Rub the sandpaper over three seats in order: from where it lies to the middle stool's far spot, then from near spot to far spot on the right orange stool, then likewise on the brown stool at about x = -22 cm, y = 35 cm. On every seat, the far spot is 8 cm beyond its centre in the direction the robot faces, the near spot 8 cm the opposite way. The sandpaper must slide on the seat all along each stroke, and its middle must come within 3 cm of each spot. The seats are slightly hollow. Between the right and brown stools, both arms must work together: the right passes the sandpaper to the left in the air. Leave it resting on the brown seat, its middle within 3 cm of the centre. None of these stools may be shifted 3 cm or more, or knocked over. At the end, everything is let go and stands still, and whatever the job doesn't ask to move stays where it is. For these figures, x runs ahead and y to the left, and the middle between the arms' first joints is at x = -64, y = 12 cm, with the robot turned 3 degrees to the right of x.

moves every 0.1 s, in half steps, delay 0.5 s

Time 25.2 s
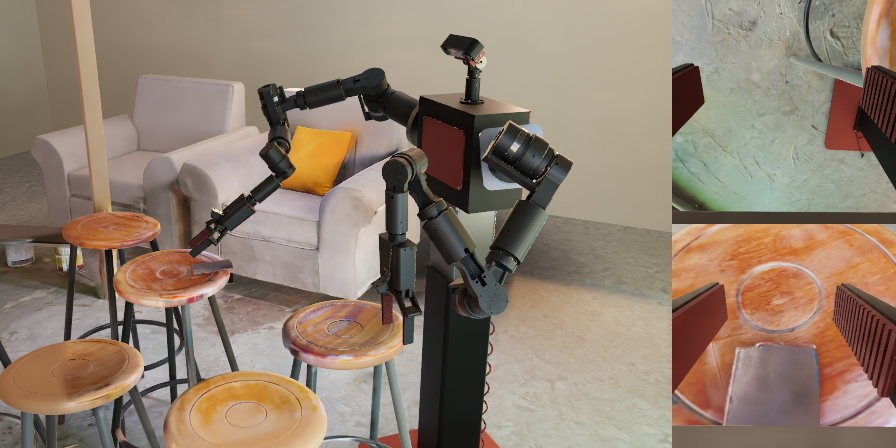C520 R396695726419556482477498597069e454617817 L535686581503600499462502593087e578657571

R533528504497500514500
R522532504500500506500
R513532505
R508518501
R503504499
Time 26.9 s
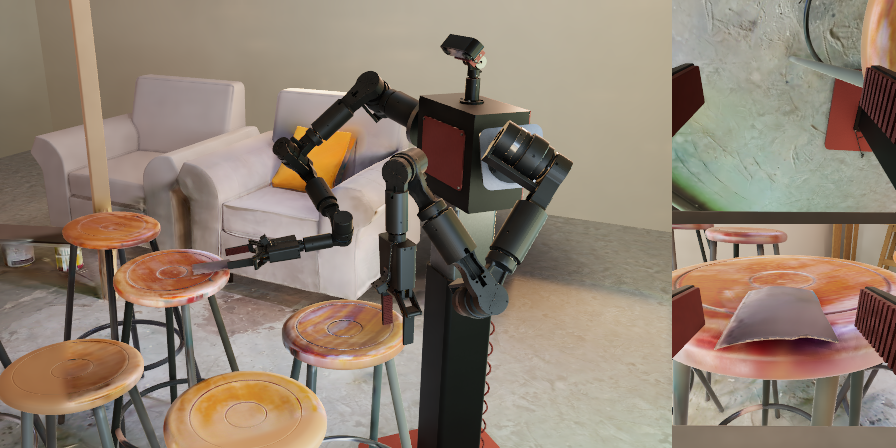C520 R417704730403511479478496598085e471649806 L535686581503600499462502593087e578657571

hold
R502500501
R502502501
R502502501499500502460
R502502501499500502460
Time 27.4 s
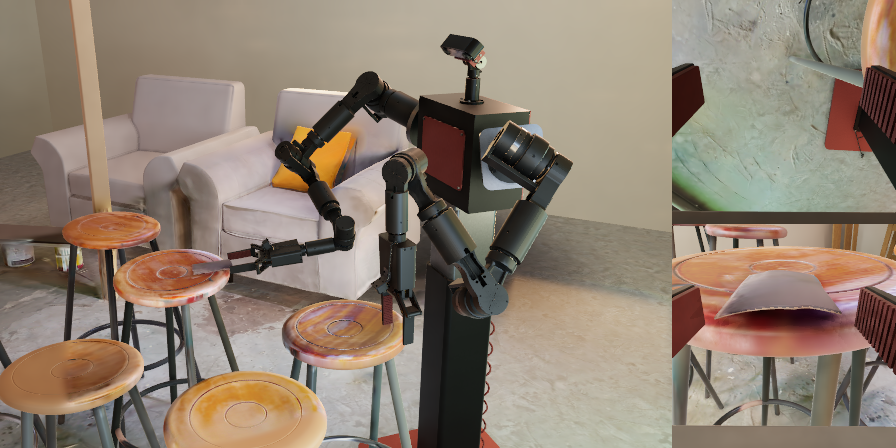C520 R419707730403511479478496598085e473651805 L535686581503600499462502593087e578657571

R500502500500500500460
R500500500500500500460
R500498500500500500460
R500500500500500500460
hold
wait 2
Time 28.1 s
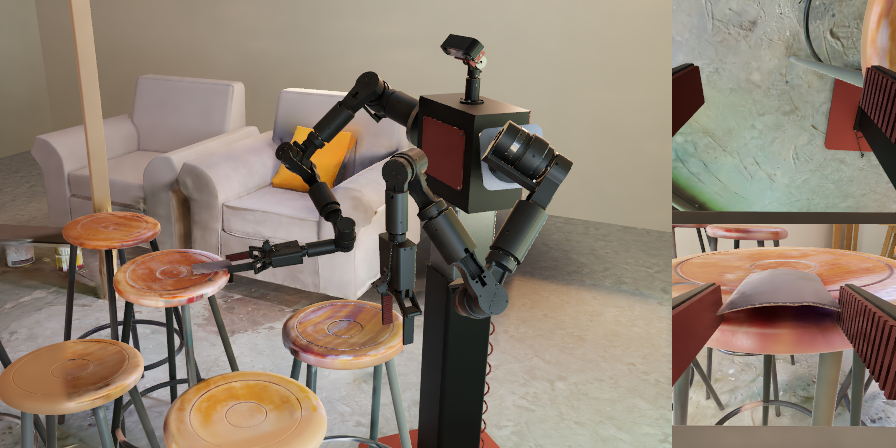C520 R419708730403510479478496597068e474651805 L535686581503600499462502593087e578657571

hold
R500490500502500494490
R497480501502500490490
R497484501502500488490
R496486500502500488490
R494488500502500488490
R492490499502500488490
R488492498502500488490
R486492497502500488490
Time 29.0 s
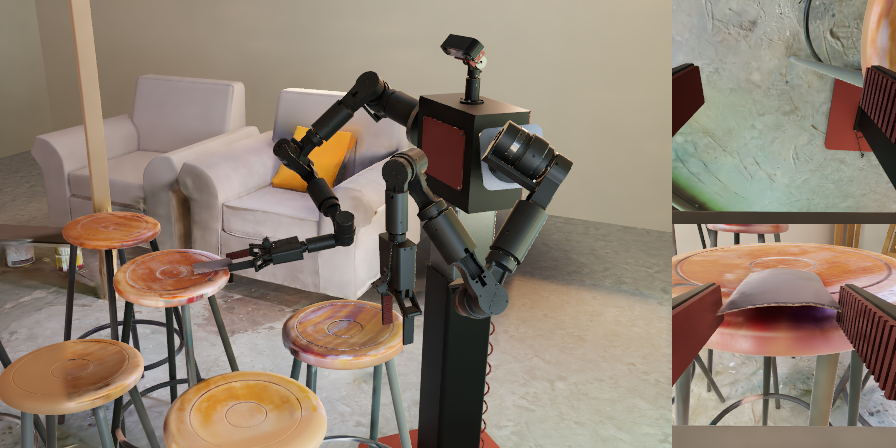C520 R419706731403515478478496597068e471649807 L535686581503600499462502593087e578657571

R480494497502500488490
R474498497504498489490
R465502498503496492490
R458502497502496494490
R457502495
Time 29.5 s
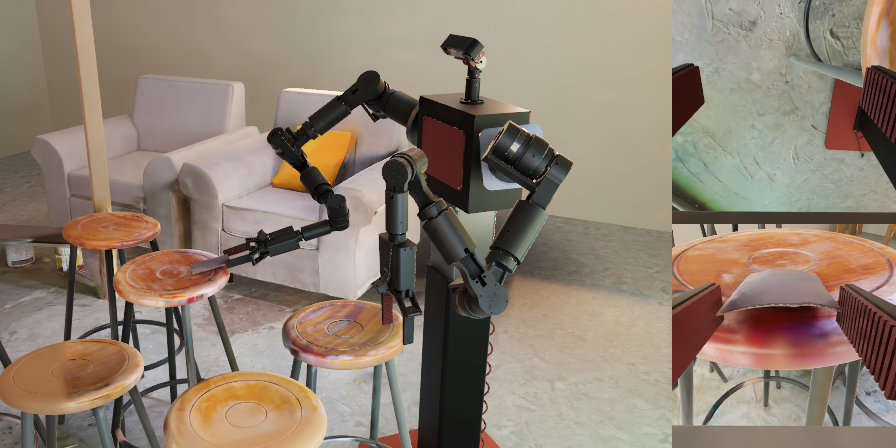C520 R417704730406526479477496597068e466642809 L535686581503600499462502593087e578657571

R459504491501496498490
R459504489
R459502489500496500490
R459502489499496502490
R457502488499496502490
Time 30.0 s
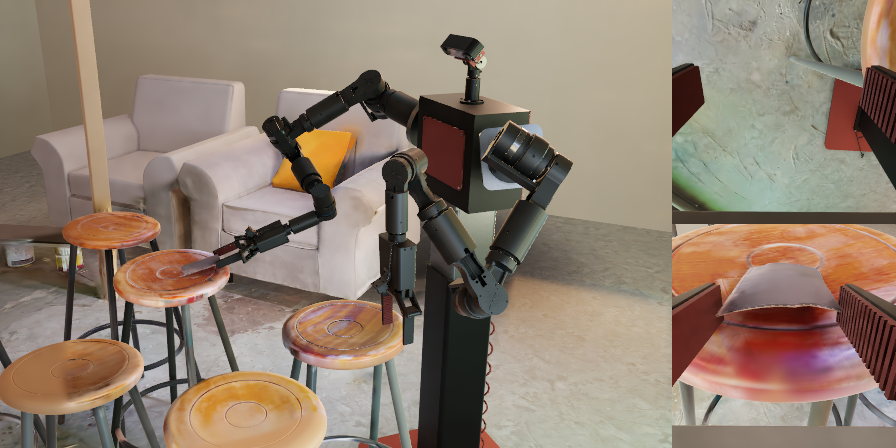C520 R410704729409533477474496596068e461636813 L535686581503600499462502593087e578657571

R460502487499496502490
R459502489499496502490
R459502489499496502490
R457502488499496502490
R460500487499496502490
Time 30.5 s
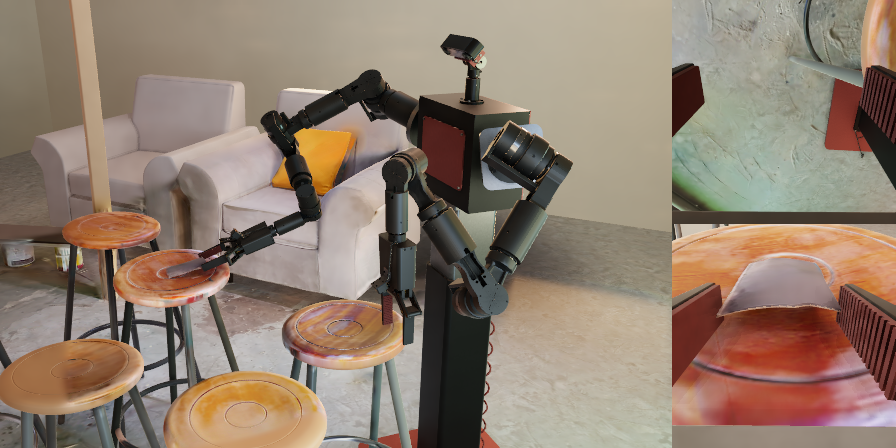C520 R399705726410534473470496595068e459633815 L535686581503600499462502593087e578657571

R460500487499496502490
R458500487500496500490
R459500489500496500490
R457498488499496502490
R457500488500496500490
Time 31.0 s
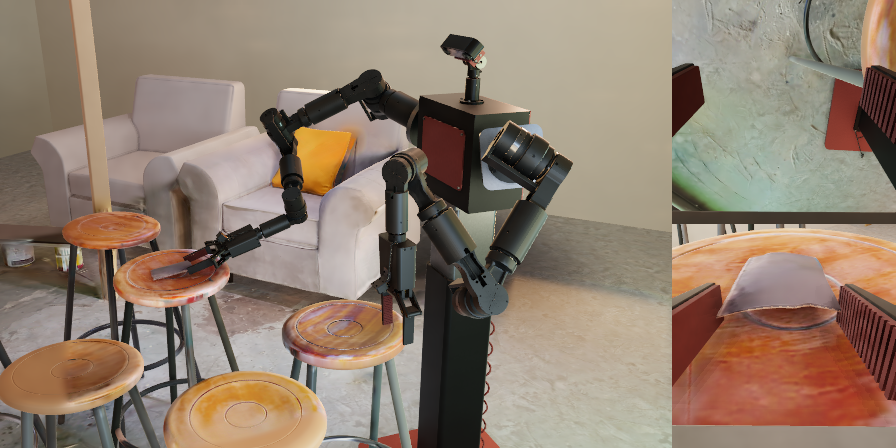C520 R389706723410533470467496594068e459631816 L535686581503600499462502593087e578657571

R460500487503496499490
R460496487
R463492491501496498490
R467490492
R478462502
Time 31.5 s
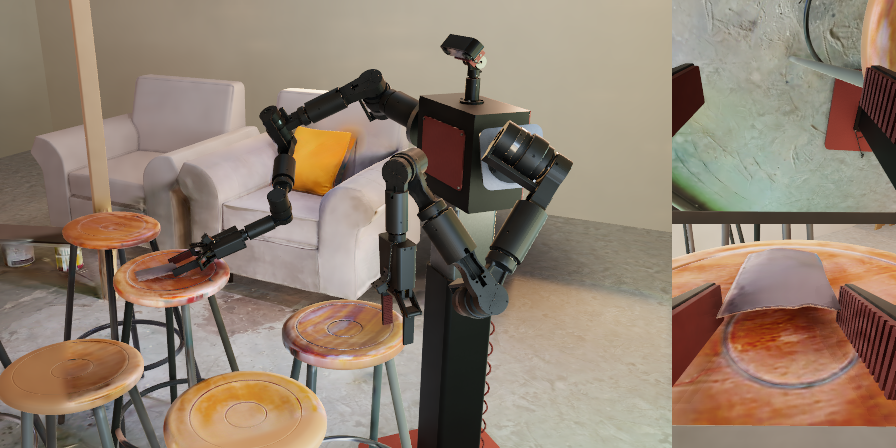C520 R379706719412532466463497593068e458629815 L535686581503600499462502593087e578657571

R485438512
R488438510
R490452509
R495476507
R497492503
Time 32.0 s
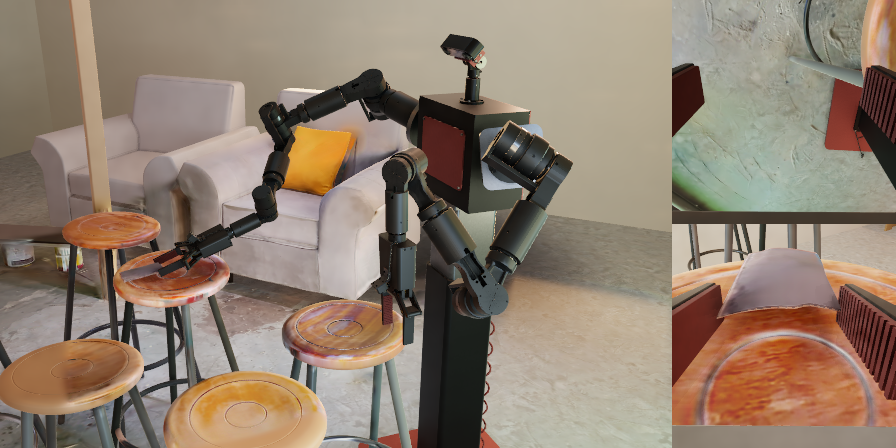C520 R370704717413533463460496592068e457626815 L535686581503600499462502593087e578657571

hold
hold
R503500497e500498500
R507500488501498498490e501502498
R513500477501498496490e501508496
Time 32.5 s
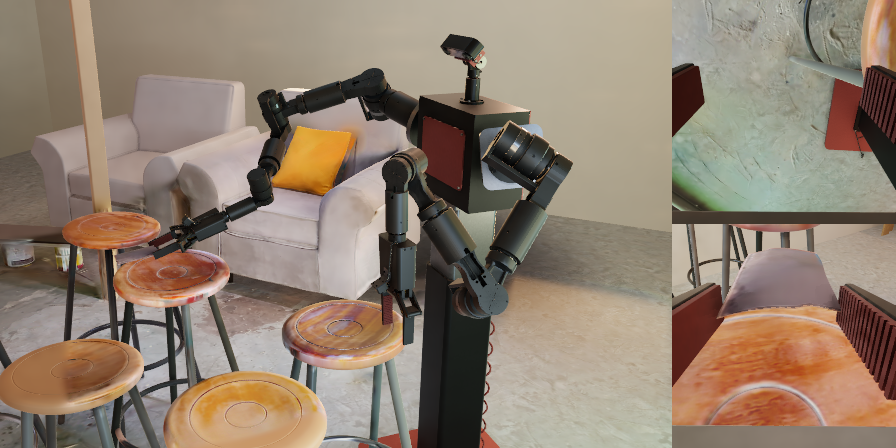C520 R367692718413533464460496592068e454619819 L535686581503600499462502593087e578657571

R518500464498498495490e505516491
R524500453498496493490e506522489
R528498447498494493490e509528488
R533496440496494492490e512532485
R535492434495494492490e513538481
R535486428493494489490e516542480
R533480427495492490490e518544479
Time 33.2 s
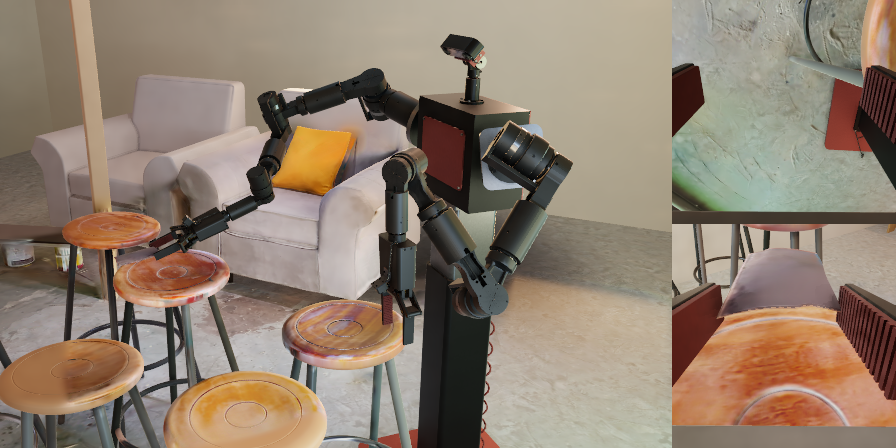C520 R369692713414535462459497591068e455621817 L535686581503600499462502593087e578657571

R533474429493492491490e523546479
R526468435491494490490e525548477
R520462439491494490490e528550476
R511454448488494491490e530548477
R499452461488496491490e533550480
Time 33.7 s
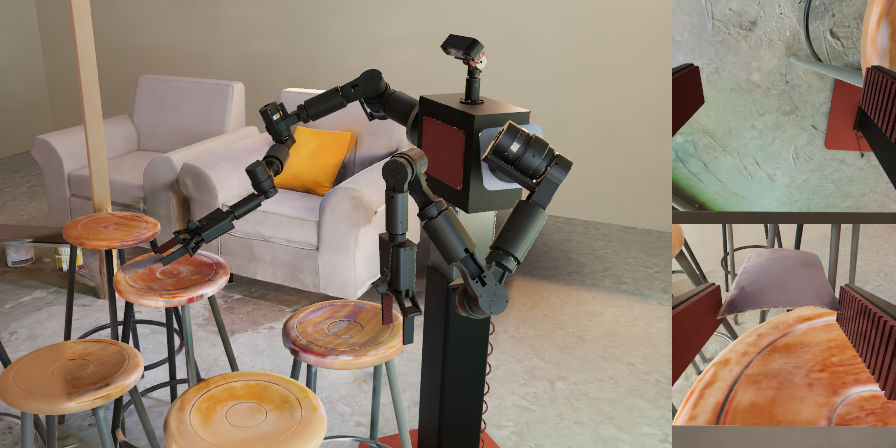C520 R378689696419540456452501588068e458630813 L535686581503600499462502593087e578657571

R486448475488498493490e535550479
R474448490485500494490e537550482
R460450511487502495490e539548482
R448452532489504496490e540546483
R438458552488506498490e541544487
